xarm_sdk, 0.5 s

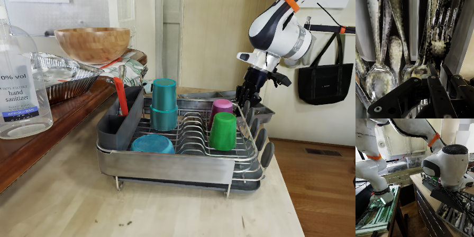R 512 -192 48, 24 21 -95, -62 78 2, 10. Camera 422 630 405, 33 -83 -44, -92 -39 4
arm.set_servo_cartesian([511.7, -192.2, 47.9, 179.0, 18.4, -141.8])
arm.set_gripper_position(104)

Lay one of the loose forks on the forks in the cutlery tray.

arm.set_servo_cartesian([514.9, -191.8, 54.6, 180.1, 18.6, -141.5])
arm.set_gripper_position(254)
